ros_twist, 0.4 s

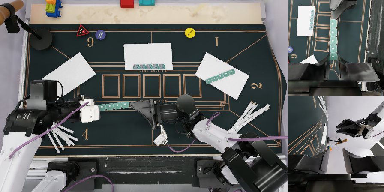R 254 43 144, -11 99 -10, -7 9 99, 50. L 247 192 150, 11 -73 -68, -99 -9 -7, 23. Camera 209 17 813, 12 -1 -99, -1 -100 1

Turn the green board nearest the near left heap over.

right_twist: {linear: {x: -0.008, y: 0.038, z: -0.002}, angular: {x: 0.00, y: 0.00, z: 0.00}}
right_gripper: {position: 0.050}
left_twist: {linear: {x: 0.000, y: 0.000, z: 0.000}, angular: {x: 0.00, y: 0.00, z: 0.00}}
left_gripper: {position: 0.016}
